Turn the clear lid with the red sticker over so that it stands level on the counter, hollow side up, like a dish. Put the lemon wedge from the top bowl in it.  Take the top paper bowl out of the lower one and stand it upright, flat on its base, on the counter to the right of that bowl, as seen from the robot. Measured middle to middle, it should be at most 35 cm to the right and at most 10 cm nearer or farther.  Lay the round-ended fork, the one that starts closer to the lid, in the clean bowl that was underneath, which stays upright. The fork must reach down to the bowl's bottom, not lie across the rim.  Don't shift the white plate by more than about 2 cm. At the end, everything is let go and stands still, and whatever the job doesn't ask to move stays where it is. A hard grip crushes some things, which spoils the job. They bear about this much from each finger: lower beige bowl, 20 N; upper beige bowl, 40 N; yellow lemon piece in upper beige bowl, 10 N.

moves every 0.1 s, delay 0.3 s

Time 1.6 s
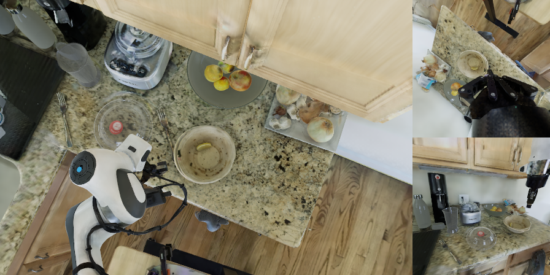C579 R464768276534594507409535476000e479659166

R480526546503486498500
R479527546503486499500
R478527547503486499500
R478527546503486499500
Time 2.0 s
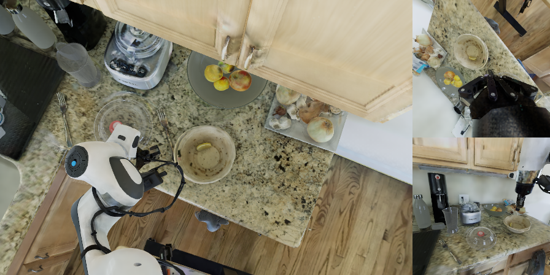C579 R459775287535592516416539461000e482661179

R477527546503486499500
R476527545504486499500
R476527546504486499500
R477528546504486499500
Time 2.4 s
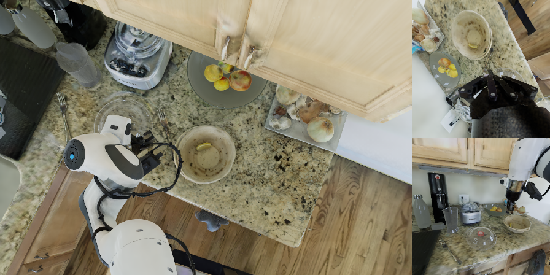C579 R454782299535591524425542449000e484665193

R478528546504486498500
R479528546504485498500
R479528546503485498500
R479528547503484498500
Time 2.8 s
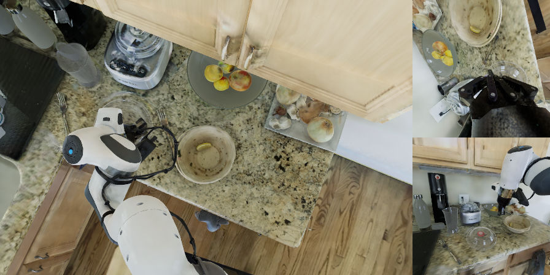C579 R448790311533589532435546440000e485672205

R479528548503484498500
R479528548503483497500
R479528548503483497500
R479527546503484497500
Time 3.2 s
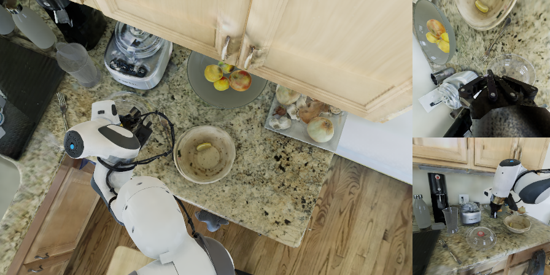C579 R442797323529587540445550433000e485680216

R481525543503485497500
R484520536503487498500
R487517532503489498500
R489514528503490498500
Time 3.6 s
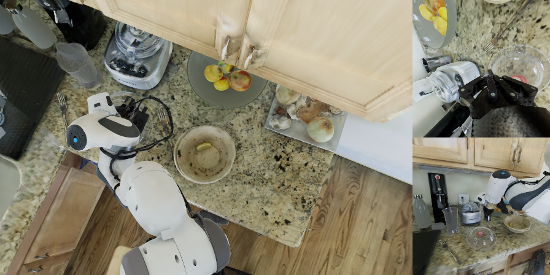C579 R437805334525585546457553426000e483689224

R491512524502492498500
R492510521502493499500
R493509518502493499500
R494507516502494499500
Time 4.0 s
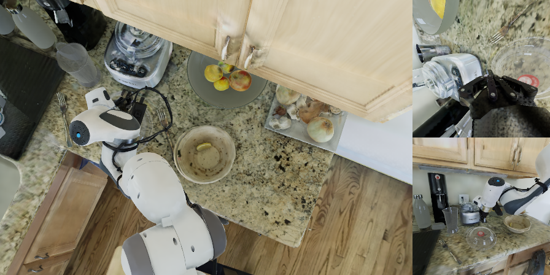C579 R433810342522584550466555424000e482696229

R495507515502494499500
R495507514502495499500
R495507514502495498500
R496506512501496498500
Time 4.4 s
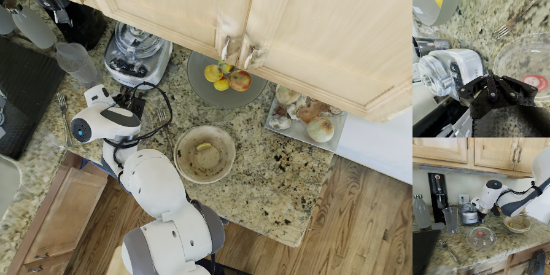C579 R432812345520583552469556423000e481700231

R497504509501496499500
R498503507501497499500
R499502506
R500501505
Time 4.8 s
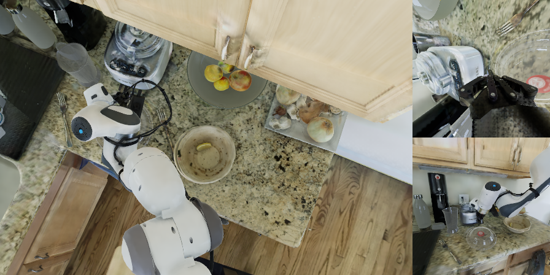C579 R430813348519583553472556422000e481702233

R500501505
R500501504
R500501502
hold
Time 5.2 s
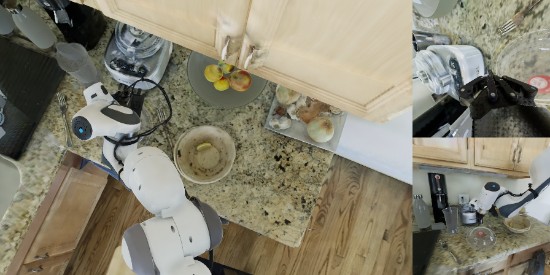C579 R430814348518582554473557422000e481703233

hold
hold
hold
R501506499
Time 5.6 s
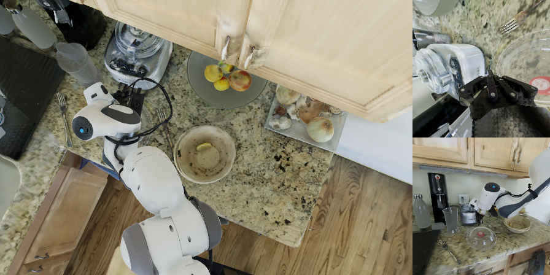C579 R430814349518582554474557422000e480703233

R502513499
R502526492
R501536486
R500530487
R494519475
R490507465500503502500
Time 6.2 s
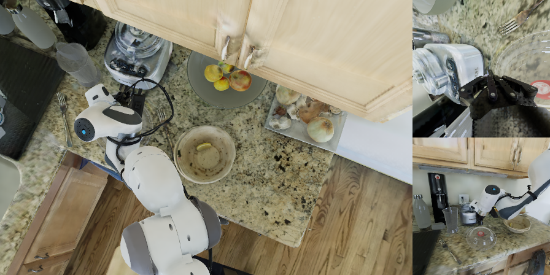C579 R431818349518582555476558422000e480705234

R488498457501503501500
R489496448
R491496442
R495496444
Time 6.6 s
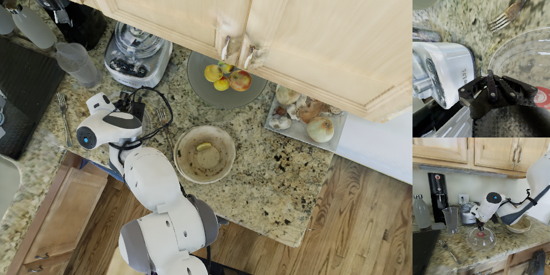C579 R428825344517582555476557422000e478706234

R500496451499503500500
R504496458499503499500
R506494465500503499500
R506492470500503499500
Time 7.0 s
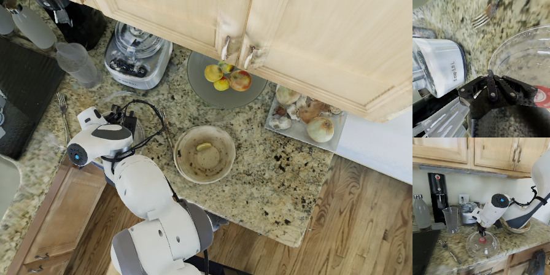C579 R422825332516582555476557422000e475701231

R504478469500503499500
R502464467501503499500
R499454461503504499540
R497449454506504498540
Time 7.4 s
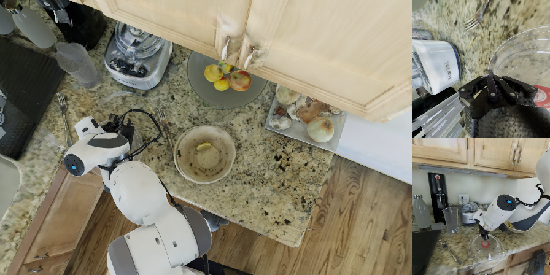C579 R421825325516582554476557421000e475696228

R496459446511505495540
R497470441516506492534
R496481439521506491525
R495487441523505491515
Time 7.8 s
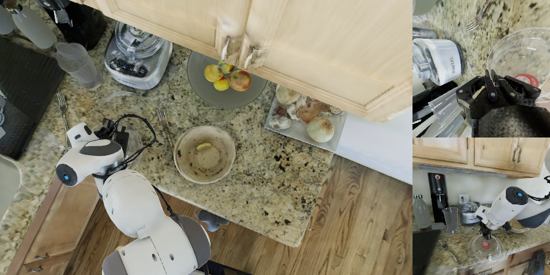C579 R417816318515581557477559423017e473689222

R495488444525505491506
R495487447525504492500
R494485449526504493500
R493485450526503493500
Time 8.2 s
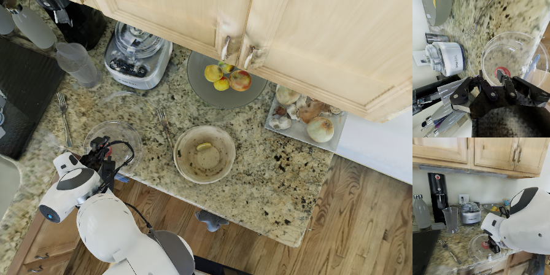C579 R412813303524568570480574435046e466683214

R491487451526502493500
R489491452525502493500
R489501455525502493500
R490510458525502493500
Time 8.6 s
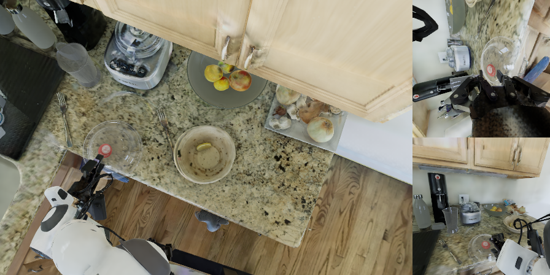C579 R409811288531546583486589456046e455684209

R493523469522502494500
R495531480518502496500
R498529491514502497500
R499525498511502498500
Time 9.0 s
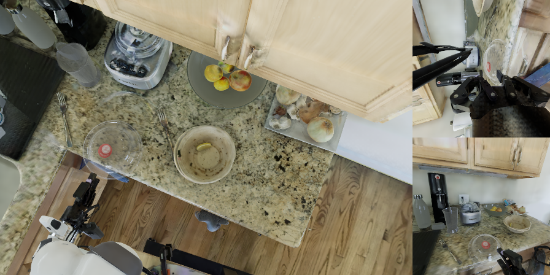C579 R405811274534523591494597478046e443692206

R499519500510502499500
R499514500508502500500
R499510498507501500500
R499507497507501500500
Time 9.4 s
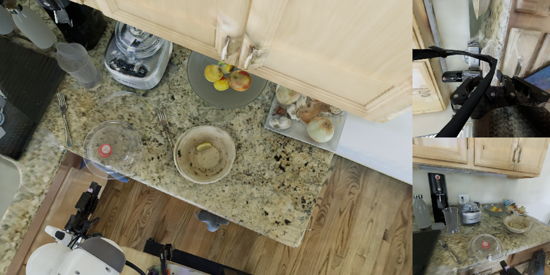C579 R404821270535510593499599490046e432706207

R499505497506501500500
R499505496506501500500
R499505496506501500500
R500505496506500500500
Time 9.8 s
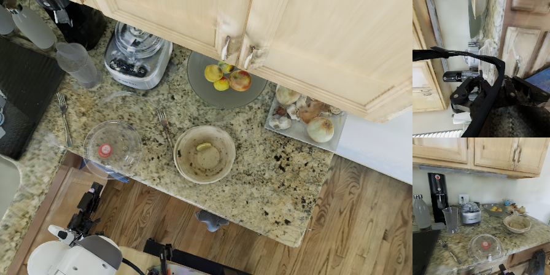C579 R404826270535506593500600494046e429713207

R500502496505500500500
R501499496504500501500
R501496497503501501500
R501494497503501501500
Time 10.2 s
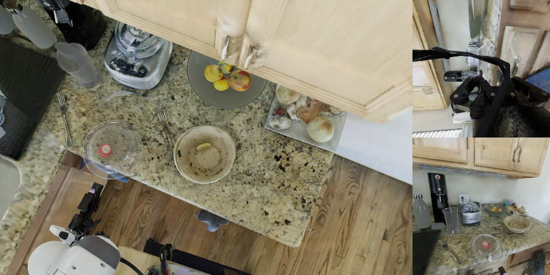C579 R404829270536503593501600497046e427717207

R501494497503501501500
R501494496
R501496496
R501498496
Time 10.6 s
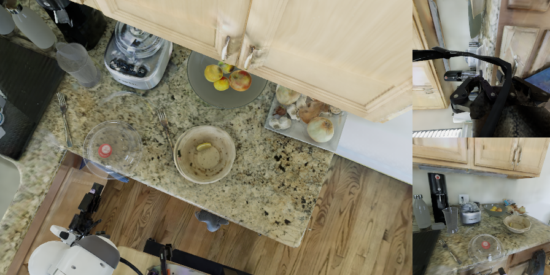C579 R403830270536502593501600498046e426718207

R501499496
R501500497
R501500498
R502500499
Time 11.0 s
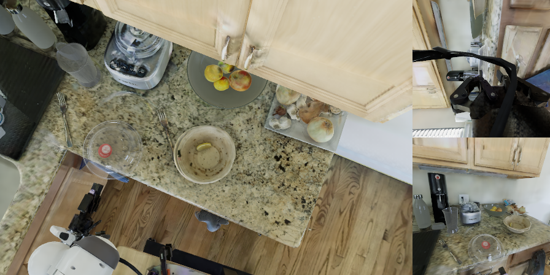C579 R403828270536500593500600500046e426719207

R502500500
R503500500
R502500500
hold
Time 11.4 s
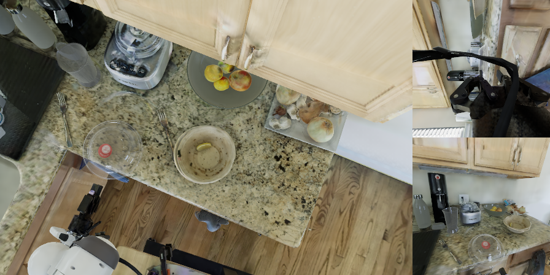C579 R403828269535499594500600501046e426719207

hold
hold
R502500507
R503500513
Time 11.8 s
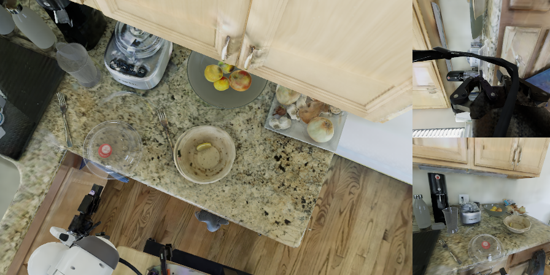C579 R403828269536500593500600500046e426719207

R504500522
R503501529
R501502530
R499503528499497499500
R497504520498496499500
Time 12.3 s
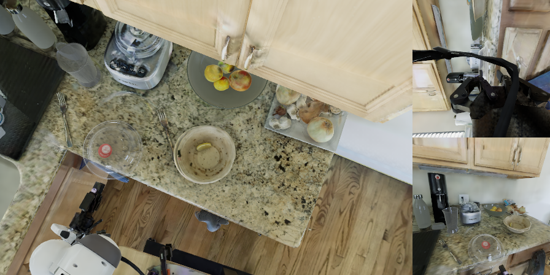C579 R405828272538499592500600501046e427719208

R494505513498496498500
R493505508497496498460
R492504506497496498460
R492504506498496498460
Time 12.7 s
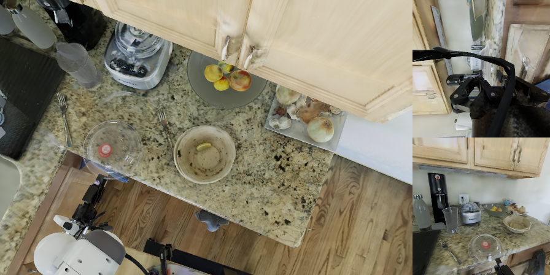C579 R408827278539499592498600502046e429719210

R492504506498496498467
R494502506498497498477
R495501504499498498486
R496500501499498499491
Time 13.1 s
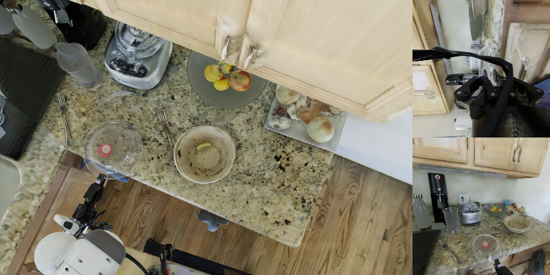C579 R407828279538499592499600501018e429719211

R497500499500499500491
R498500498500499500491
hold
hold
